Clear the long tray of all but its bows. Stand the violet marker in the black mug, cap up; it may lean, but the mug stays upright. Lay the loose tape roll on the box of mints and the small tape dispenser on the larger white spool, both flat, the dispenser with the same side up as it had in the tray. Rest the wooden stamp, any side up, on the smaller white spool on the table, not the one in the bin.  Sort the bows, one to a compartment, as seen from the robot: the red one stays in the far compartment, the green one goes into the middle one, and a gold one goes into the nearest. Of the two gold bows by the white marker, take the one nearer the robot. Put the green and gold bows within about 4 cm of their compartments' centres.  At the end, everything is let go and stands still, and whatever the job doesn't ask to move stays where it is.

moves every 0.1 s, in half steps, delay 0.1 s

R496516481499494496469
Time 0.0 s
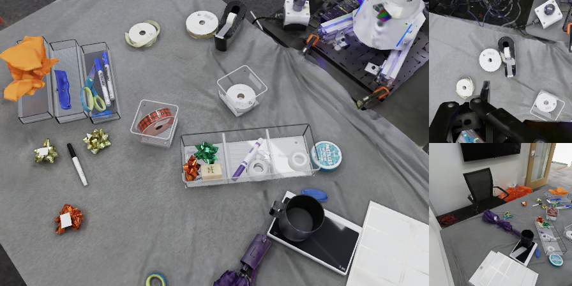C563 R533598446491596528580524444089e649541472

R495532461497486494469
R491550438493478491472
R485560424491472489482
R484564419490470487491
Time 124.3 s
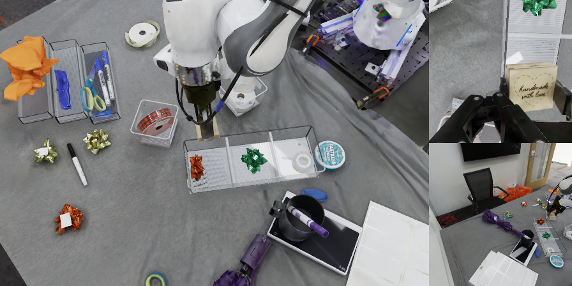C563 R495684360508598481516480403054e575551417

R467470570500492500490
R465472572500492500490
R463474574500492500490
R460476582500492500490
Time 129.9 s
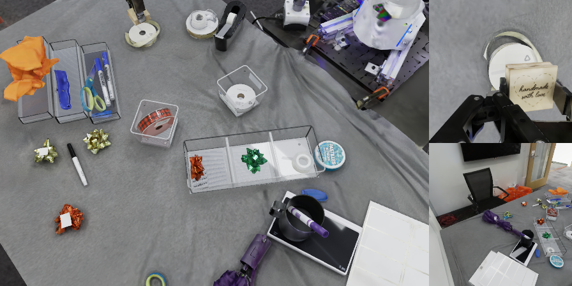C563 R446693458515598485549480415054e544580449

R502498500
R502498498
R502498498
R502498498
R502498498
R502498498
R502498498
R502498498
R502498498
R502498498
hold
R502516498
R500532496
R500534496
R497544496
R493546495
R488544497
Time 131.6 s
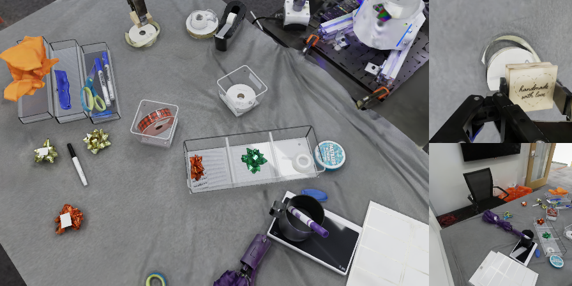C563 R448697457517597485548478415054e544581449

R482536496499502506490
R480532498499502508490
R480530496499502508490
R480528496499502506490
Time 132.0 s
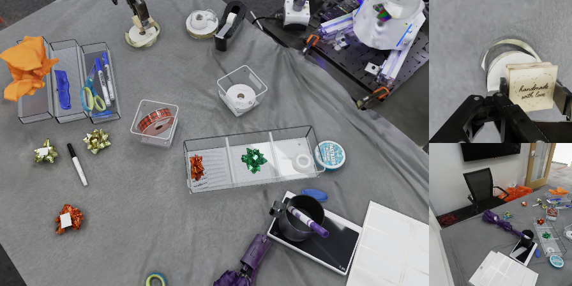C563 R448700458518597486548479415054e543583449

R483530494497502506490
R483532494497502506490
R482532496497502508490
R481528494497502508490
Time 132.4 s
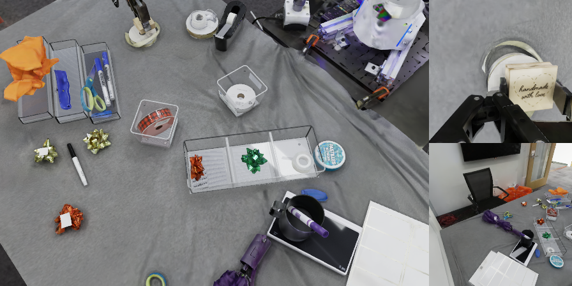C563 R449702458518597486548479415054e543584449

R481522494497502508490
R481518492497502506490
R481514492497502506490
R481514492497502506490
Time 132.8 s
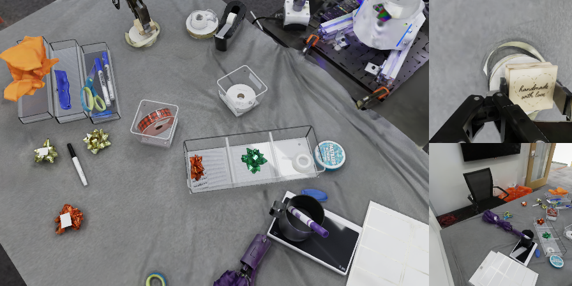C563 R449704458518597486548479415054e542584449

R481514492497502506490
R483512494497502506514
R486510496496502503513
R490506497496502503513
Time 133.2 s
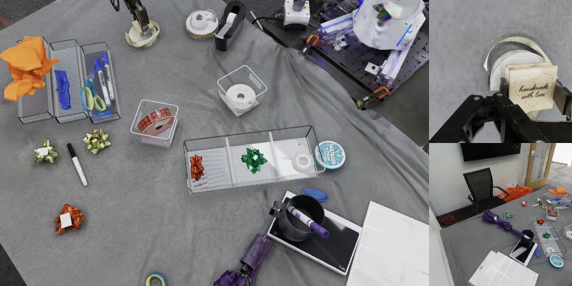C563 R447705457516598486548480415060e542585449

R494502499498502502507
hold
hold
hold
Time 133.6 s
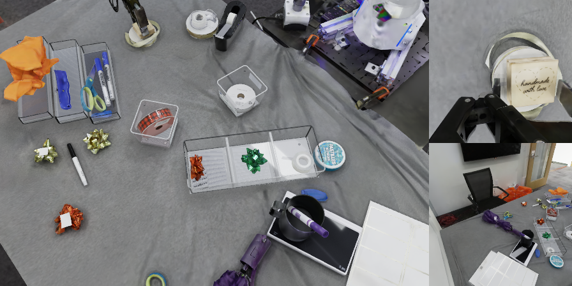C563 R446705457515598485548480414067e542586449

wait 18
R500476504
R497452508
R499424508
R503402508
R523394493498486500500
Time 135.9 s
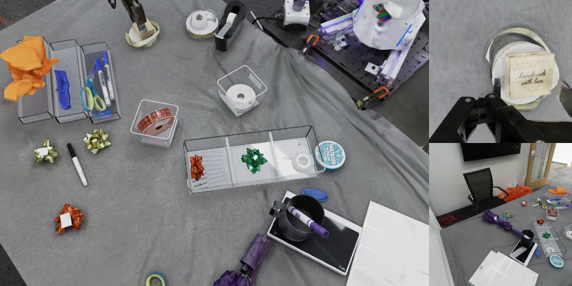C563 R445701457513598485548480415067e543584449

R543398479496472500500
R565414462496460501500
R579430447498454502500
R574450455500462500500
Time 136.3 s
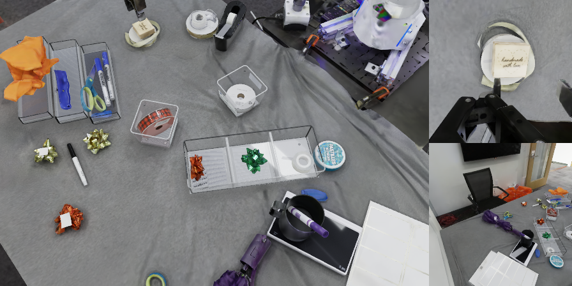C563 R447688454513598483558479422067e547575448

R577462451500462502500
R577468451500462504500
R574474453499462506500
R577476449499464506500
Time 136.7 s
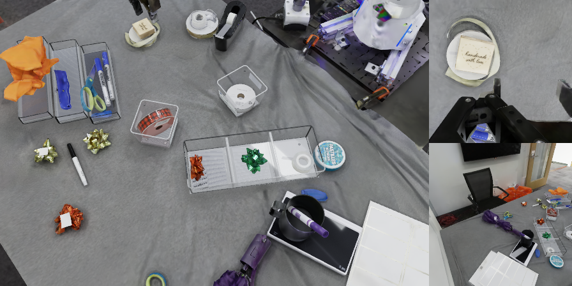C563 R457683443516597483573476436067e553564445

R579478445501464508500
R582480442501464508500
R565482460501472506500
R565484460501472508500
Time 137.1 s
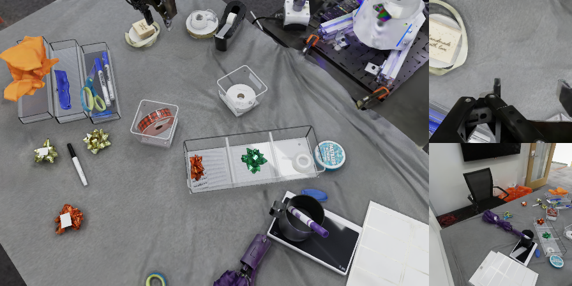C563 R467681433517597483583477450067e559557443

R565486460501470508500
R568488454501466508500
R573488447501462508500
R574488443499462510500
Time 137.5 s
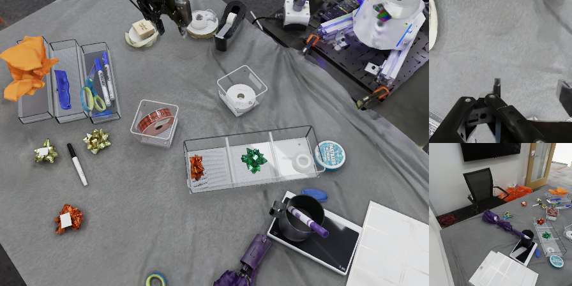C563 R476681425518597484590477463067e565552441

R571486444499462510500
R573486447499462510500
R571486446499462510500
R569486450499462510500
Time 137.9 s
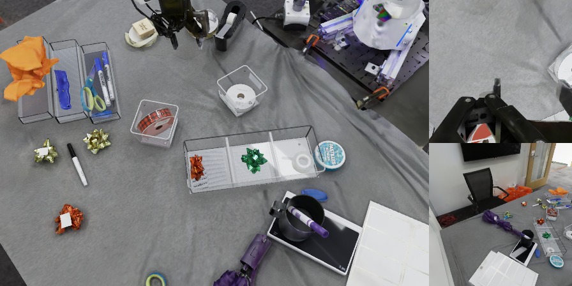C563 R486681416518597484595478478067e570548440

R569488448499462512500
R569488448499460512500
R565488448499462512500
R565486446497462510500
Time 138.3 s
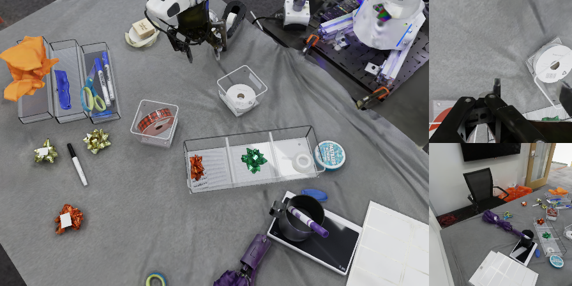C563 R496681406518597484598481497067e575544438

R565486446497462510500
R563486447497462510500
R563486445497462512500
R564486441495462511500
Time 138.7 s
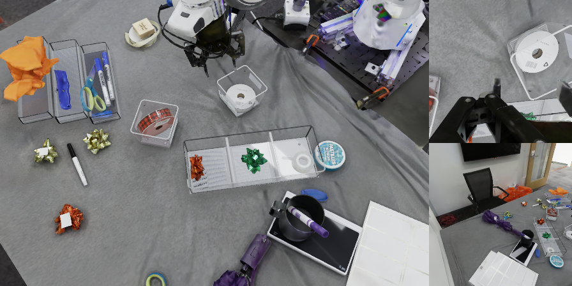C563 R507681396519597486597484518067e581542436

R561486443495464511500
R562486439495464509500
R562486437493464509500
R558486439493466509500
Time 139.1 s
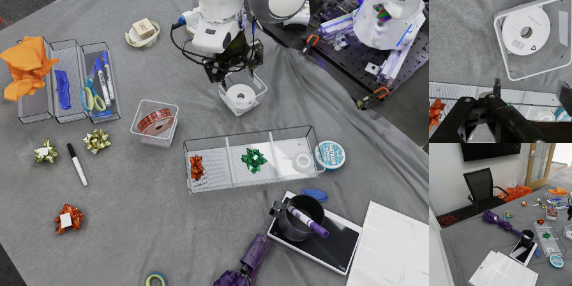C563 R516681388519597487593486534067e585540434

R558488437491466509500
R560488435491464509500
R558490435491464509500
R560494435491464511500
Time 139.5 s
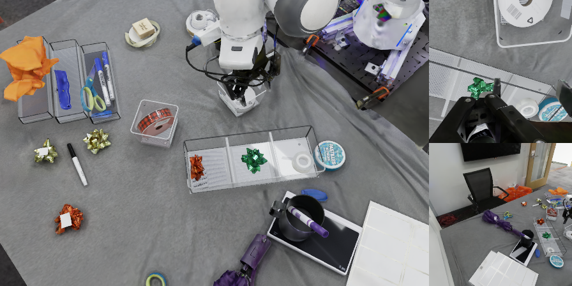C563 R526681378520597488585489551067e588539432

R561498433491464511500
R556500438491466509500
R556508438491464509500
R554514436491464509500
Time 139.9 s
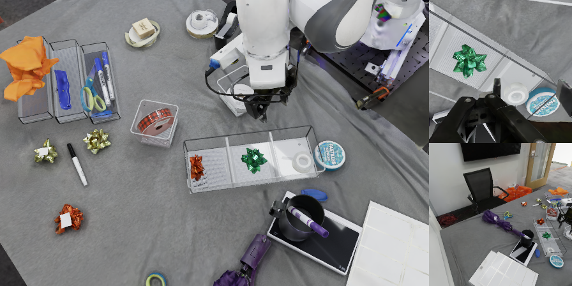C563 R538683367519597488573494568067e591538429

R548516441491466507500
R543526443491468507500
R535530446491470505500
R526534451491474505500
